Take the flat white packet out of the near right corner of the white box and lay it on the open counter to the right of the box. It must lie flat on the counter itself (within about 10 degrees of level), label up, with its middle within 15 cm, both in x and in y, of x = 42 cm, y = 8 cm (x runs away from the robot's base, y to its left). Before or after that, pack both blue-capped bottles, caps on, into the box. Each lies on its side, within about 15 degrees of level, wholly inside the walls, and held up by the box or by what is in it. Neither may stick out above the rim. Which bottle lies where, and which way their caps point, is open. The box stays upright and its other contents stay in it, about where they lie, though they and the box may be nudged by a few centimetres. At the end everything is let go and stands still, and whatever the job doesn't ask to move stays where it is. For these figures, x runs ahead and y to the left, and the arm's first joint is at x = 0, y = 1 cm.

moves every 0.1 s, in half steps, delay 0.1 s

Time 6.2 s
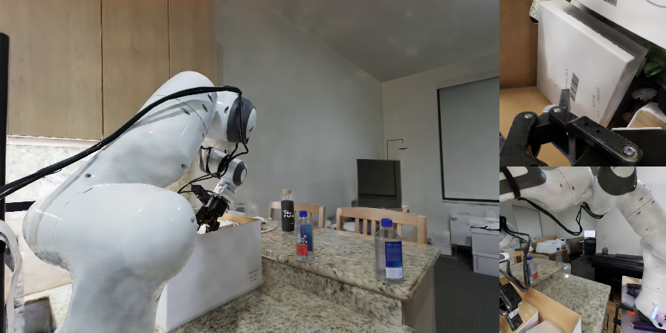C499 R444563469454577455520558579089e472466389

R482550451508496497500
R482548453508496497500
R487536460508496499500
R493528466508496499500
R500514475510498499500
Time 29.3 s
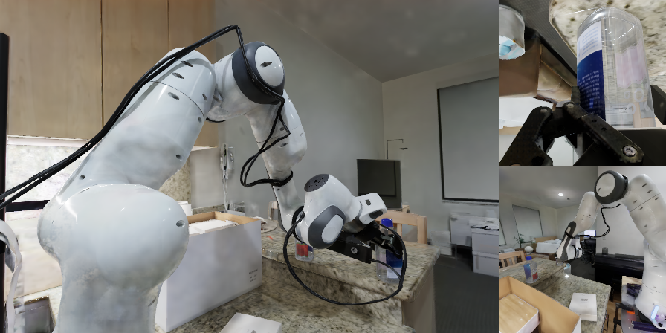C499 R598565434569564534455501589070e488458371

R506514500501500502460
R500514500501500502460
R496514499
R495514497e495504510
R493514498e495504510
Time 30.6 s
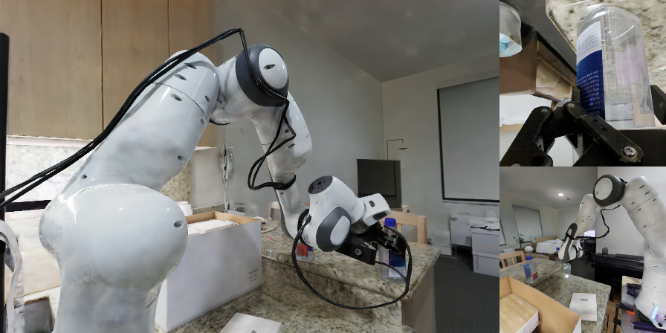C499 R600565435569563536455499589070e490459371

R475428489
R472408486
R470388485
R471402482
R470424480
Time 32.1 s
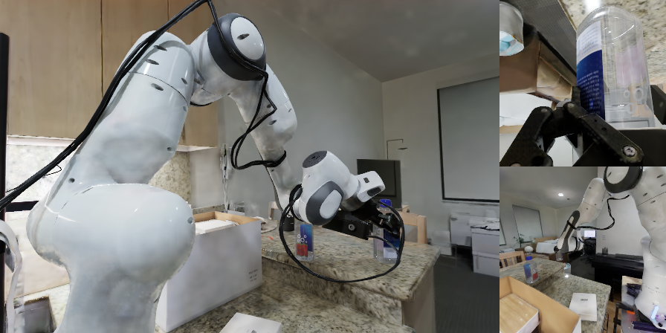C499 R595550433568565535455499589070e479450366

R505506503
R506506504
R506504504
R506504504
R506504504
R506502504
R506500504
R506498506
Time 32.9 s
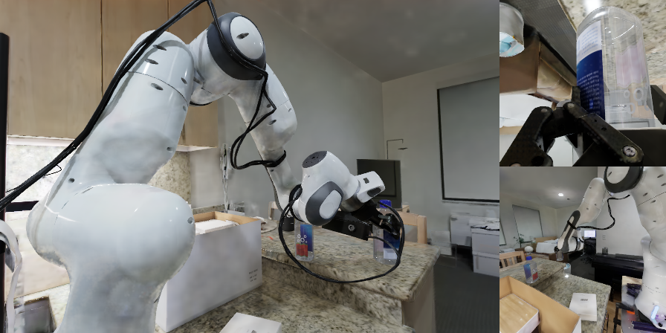C499 R595551433568565535455500589070e479450366

R506496506
R506496504
R505498503
hold
hold
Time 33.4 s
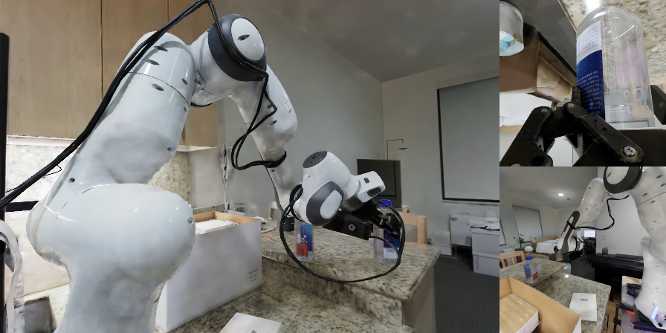C499 R596550433568565535455500589070e480450366

hold
hold
R499494503498498501490
R496490506497496503490
R487478517491488511490
R477466527485478518490
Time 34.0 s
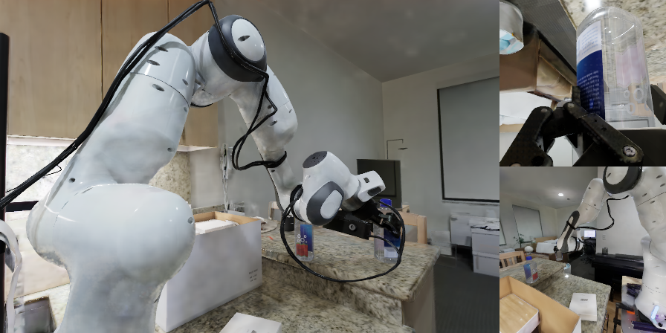C499 R596550434568565535454500589070e479450366

R466450537479470526490
R459432541477462531490
R447428539475460532490
R437428533473460532490
R424438525472464530490
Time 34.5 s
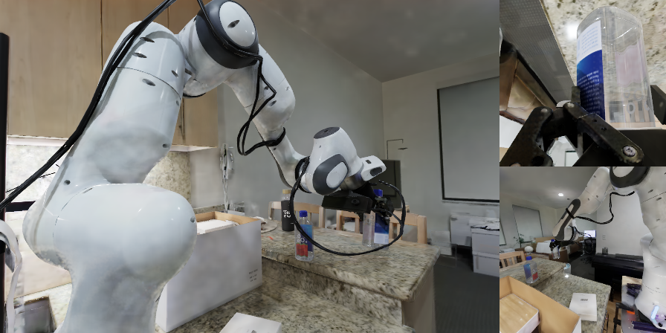C499 R592542443551578537440501580070e476446361

R414448520470466531490
R431468508478476522490
R425474504478480518490
R417480498477482518490
R418484495477484518490
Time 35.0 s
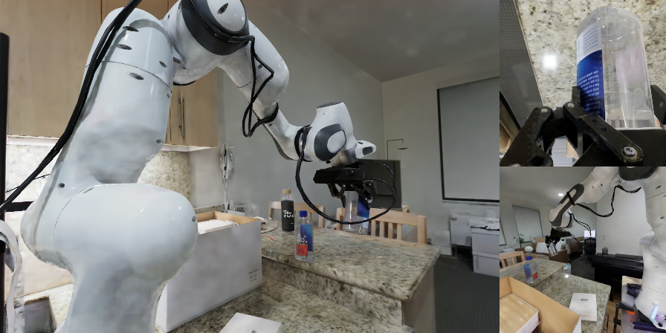C499 R580533449532588534427500568070e472442356

R410480494477488518490
R405478492478492516490
R398480490476492516490
R420484487481496513490
R419484485481496513490
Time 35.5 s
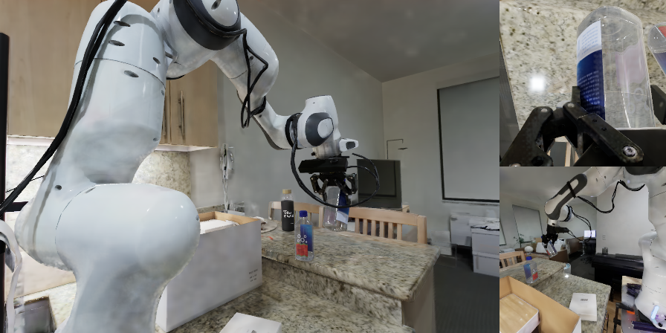C499 R565530452521594526421501561070e468440354

R414486482481498513490
R401484482477496514490
R417484483480498511490
R413482485480498511490
R410482482478498511490
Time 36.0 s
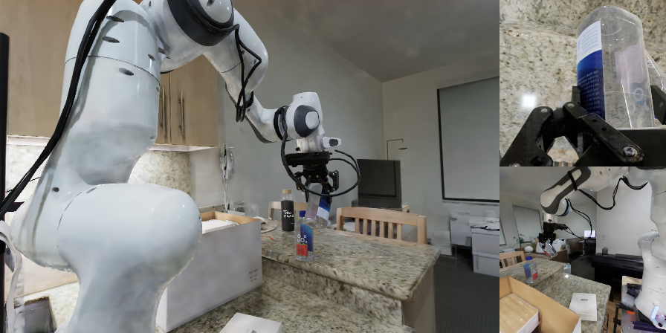C499 R550529453514597519418501558070e465439351

R401482480477496512490
R420484480480498509490
R420482480480498509490
R415482480478498509490
R406482478474498511490
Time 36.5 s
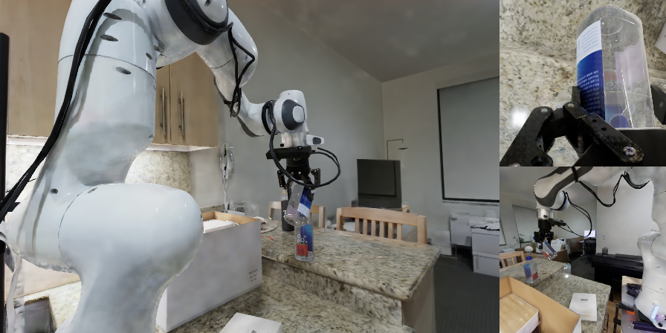C499 R535527454507599511416500554070e463438350

R423482479479498507490
R422482480479498507490
R419482478477498508490
R408482478474498511490
R426484480477498508490
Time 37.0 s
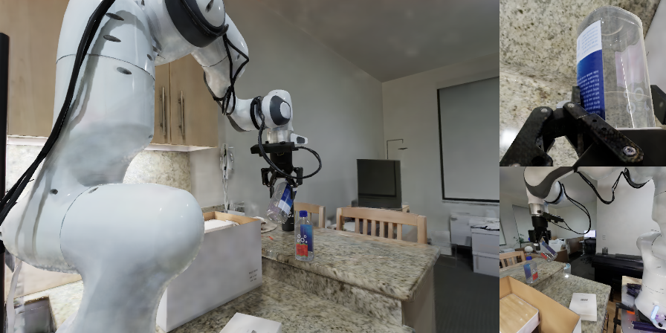C499 R520525455500600501414499551070e461438351

R425486483479498507490
R420490482478498509490
R410492483477498512490
R428494486480498509490
R425498491478498511490
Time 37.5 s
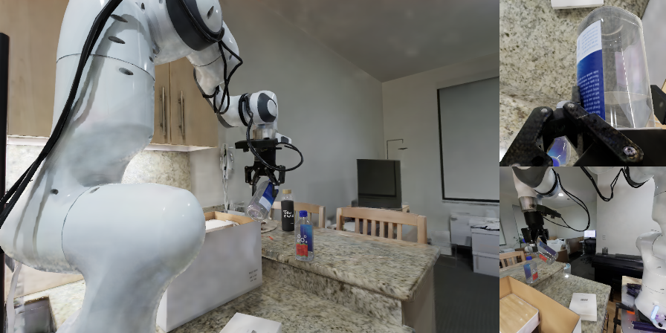C499 R505523455494599492412499547070e459438352

R419502491477498512490
R408504490475498515490
R428502492478500511490
R425504491478498511490
R421506490477498514490
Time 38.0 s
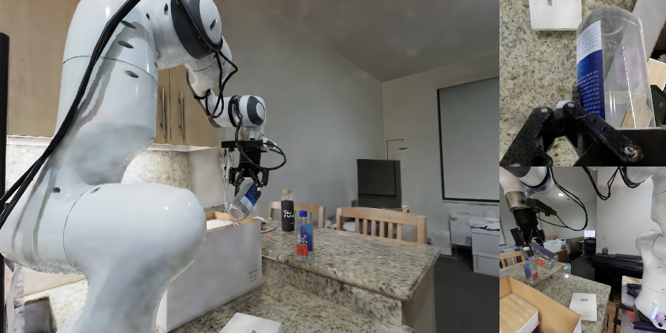C499 R490524456488598483410496543070e458439356

R408508490475498515490
R427504490478498511490
R426508493478498511490
R421510490479498513490
R413512491475496515490
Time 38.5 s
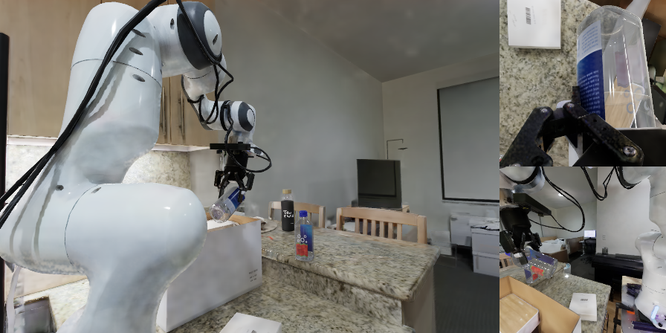C499 R475526457481595474408492539070e457441361

R429508490478498511490
R427510490478498511490
R421510490477498512490
R412512489475496515490
R429508488478498511490
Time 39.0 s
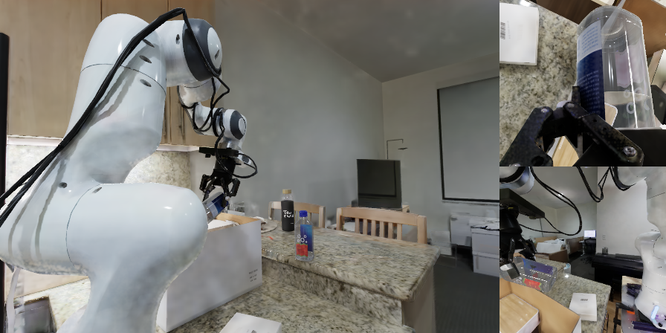C499 R461530458474590466408487536070e456444367

R429514490478496511490
R426520487477496512490
R426520487477496512490
R430538485478498509490
R437552483479498507490
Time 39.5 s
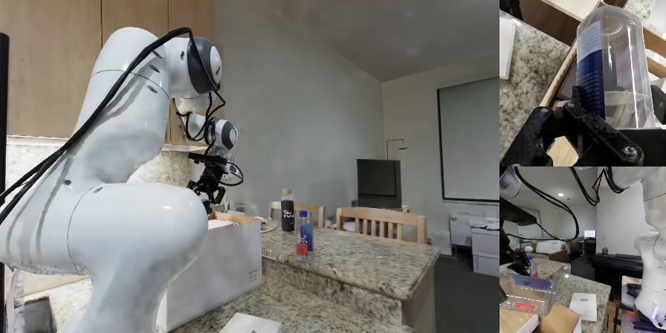C499 R447535459468585458407481532070e455448373

R453546480481500506490
R470558478484502503490
R482570478488502502490
R489568478491504499490
R489578474494502500490
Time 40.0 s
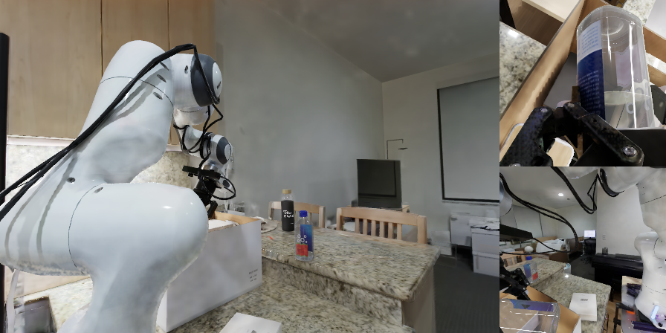C499 R440546458466581452407480532070e454452379

R490584470494502500490
R490568470
R492572469
R492576471
R493578473
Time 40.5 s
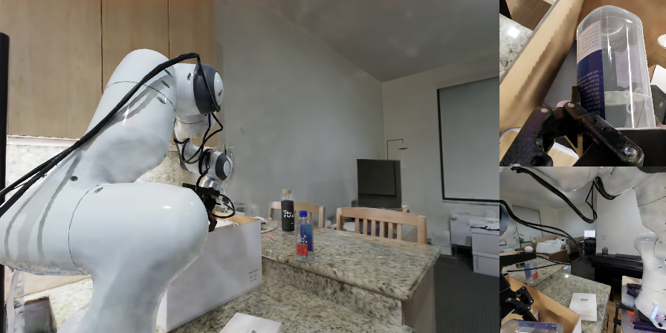C499 R439561458466581452408481533070e454455383

R493578473
R493564473
R494552475
R494534475
R494526477
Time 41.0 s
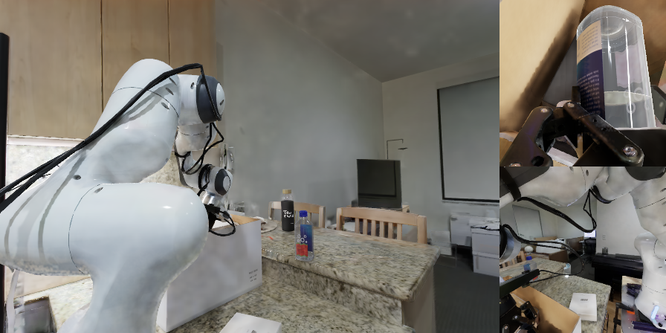C499 R439574457466580451408481533070e455459387

R494522477
R494522477
R494520477496500499514
R494520477496500499512
R496520474496500499512
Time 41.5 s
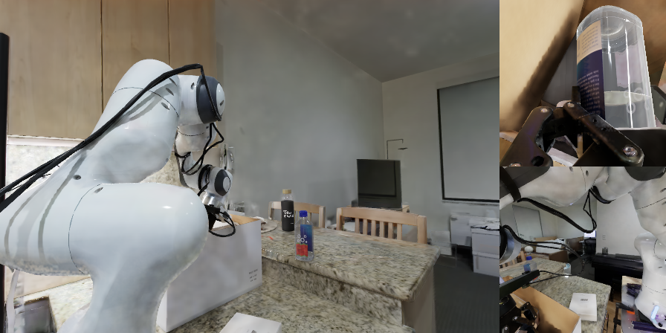C499 R439575457466581452408480533072e455459387

R496518474494500500508
R497504480
R501486489
R504456501
R509432508
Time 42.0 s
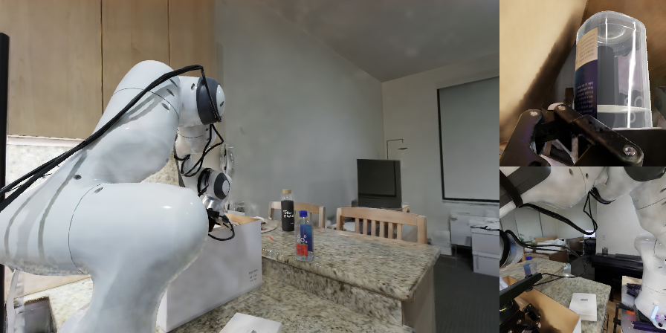C499 R438577455466580450408481533082e455459387

R515396512499504496500
R519370513500508494500
R525350511500514487500
R529340505501520483500
R534336493501524478500
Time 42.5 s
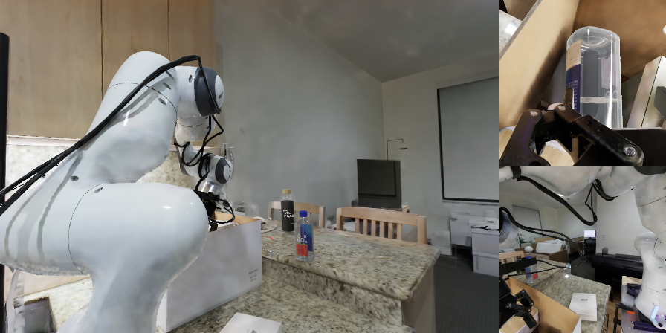C499 R439561459465582454408481536082e455455382

R537338484499526477500
R542342467498528475500
R546348455496530476500
R549352444494530477505
R552356434494532477505
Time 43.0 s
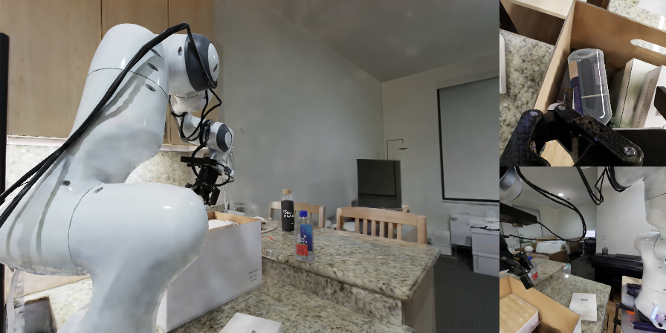C499 R444534459468587462414490550082e454446370

R547380438493528479505
R540402442494524483500
R527440455494516487500
R520470464492510490500
R516488472491506492500
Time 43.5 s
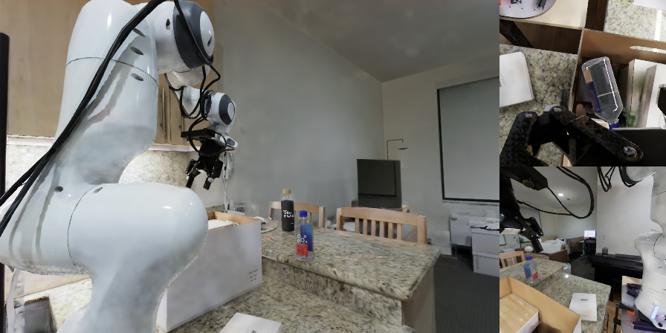C499 R449515453470589467421496561088e454440358

R515496474492504494500
R513494477492502494500
R514492479494502494500
R511492484494502496500
R507490489
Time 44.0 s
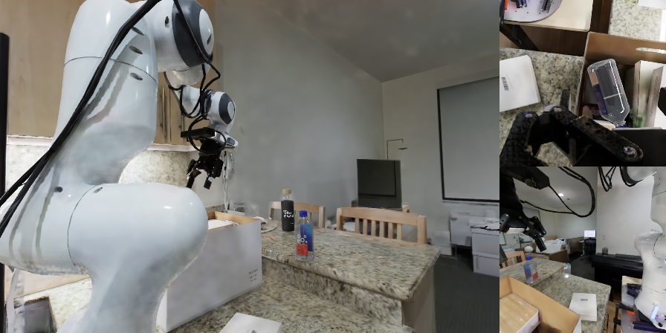C499 R450515451471589465422499562088e454440358

R504492492
R503494497
hold
hold
hold
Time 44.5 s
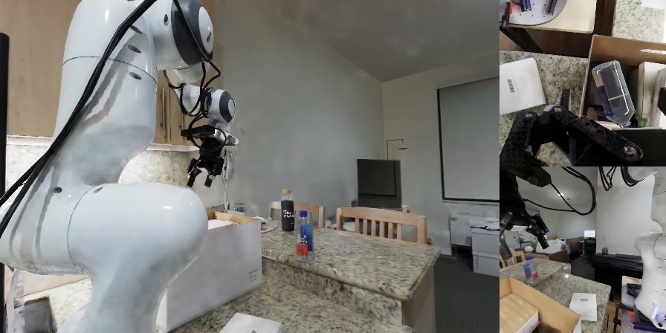C499 R451513449472589464422500563088e454439357

hold
R501504504e500500500
R507510508504502499500e500500500
R516518518508502497500e502500499
R528532528511504496500e504500499
R540546539517504494500e506500498
R551558546523504492500e505500496
R562566553527504491500e507498496
R571570556530502490500e506498494
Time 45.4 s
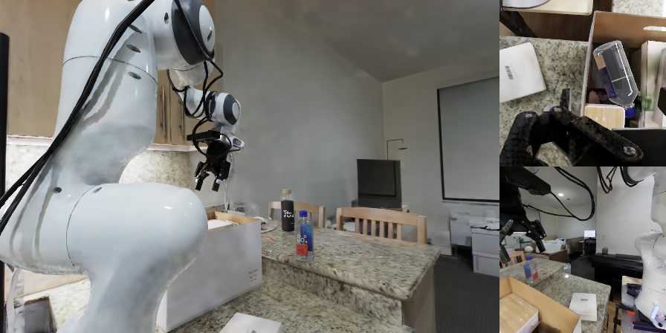C499 R458518454474592472425499566088e455439357

R582572557534500487500e508498493
R592574556535500484500e509498491
R600572553537500484500e509496489
R604570548538498481500e508496487
R607566544539496479500e508496487
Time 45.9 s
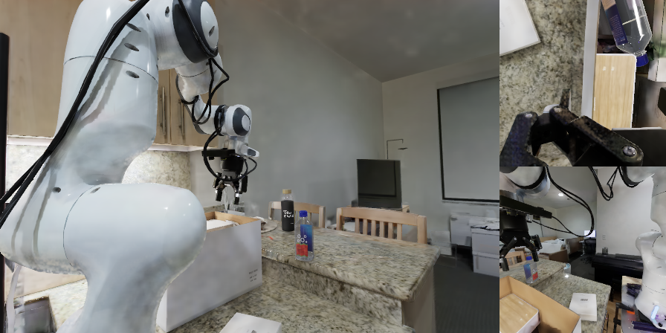C499 R475531465482598492427493568088e456439356

R609560537540496474500e508496485
R613552530539494472500e509494482
R613544522539494470500e508494480
R610536514541492470500e508494479
R603528506540490468500e505492477
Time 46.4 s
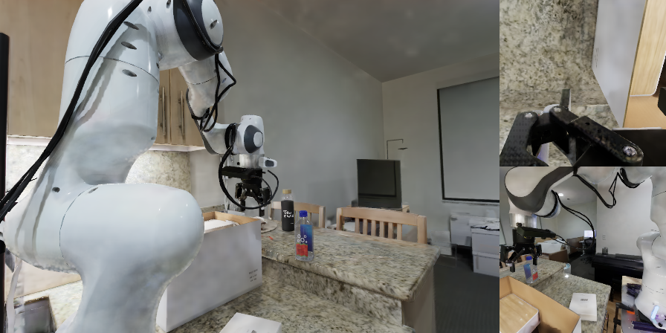C499 R498542472499599516426489567088e459439355

R596520498537488467500e504492475
R587510490535488467500e503492476
R580502482535488465500e503492476
R572494476533488466500e503492476
R564490470531488467500e503492476
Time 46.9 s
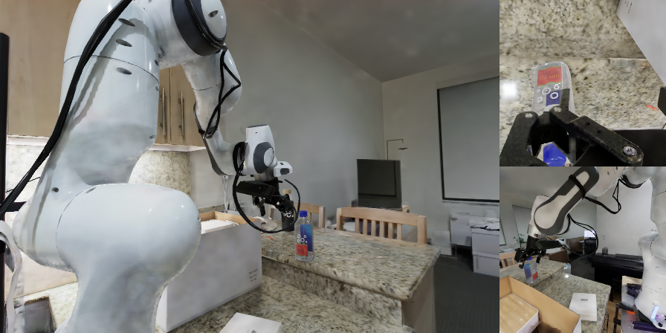C499 R517546474517591538422489562088e461439354

R556484467529488467500e501494477
R545480464527488468500e501494478
R536478463523488469500e499494479
R528476463522488472500e499494479
R522474463518490473500e500494481
